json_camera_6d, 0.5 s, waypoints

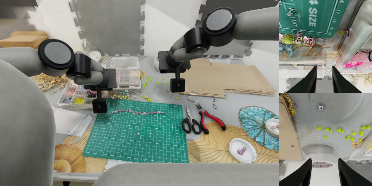R 111 -89 538, -4 22 97, -100 4 -5, 40. L -130 -29 529, -4 19 98, -100 5 -5, 22. Base. Camera 404, 1 -70 -72
{"right": {"position": [0.111, -0.089, 0.538], "rotation": [0.051, 0.974, -0.220, -0.998, 0.040, -0.053], "gripper": 0.040}, "left": {"position": [-0.130, -0.029, 0.529], "rotation": [0.059, 0.980, -0.188, -0.997, 0.049, -0.055], "gripper": 0.022}, "base": [0.000, 0.000, 0.000]}

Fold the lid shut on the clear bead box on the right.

{"right": {"position": [0.111, -0.089, 0.538], "rotation": [0.050, 0.974, -0.221, -0.998, 0.040, -0.052], "gripper": 0.039}, "left": {"position": [-0.146, -0.033, 0.483], "rotation": [0.133, 0.925, -0.355, -0.990, 0.110, -0.085], "gripper": 0.045}, "base": [0.000, 0.000, 0.000]}
